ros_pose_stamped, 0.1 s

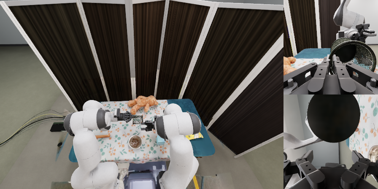R 376 -21 204, -5 100 -6, -5 -6 -100, 85. L 487 51 202, 5 -100 -3, -100 -5 -1, 5. Camera -120 -7 1131, 70 -2 -71, -2 -100 1
right_pose: {position: {x: 0.3764, y: -0.0207, z: 0.2035}, orientation: {x: -0.728, y: 0.003, z: 0.034, w: 0.684}}
right_gripper: {position: 0.0848}
left_pose: {position: {x: 0.4869, y: 0.0512, z: 0.2018}, orientation: {x: 0.518, y: -0.499, z: 0.505, w: 0.477}}
left_gripper: {position: 0.0049}

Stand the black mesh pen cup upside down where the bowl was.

right_pose: {position: {x: 0.3829, y: -0.0178, z: 0.2143}, orientation: {x: -0.708, y: -0.009, z: 0.010, w: 0.706}}
right_gripper: {position: 0.0849}
left_pose: {position: {x: 0.4715, y: 0.0489, z: 0.2142}, orientation: {x: 0.506, y: -0.495, z: 0.505, w: 0.494}}
left_gripper: {position: 0.0002}
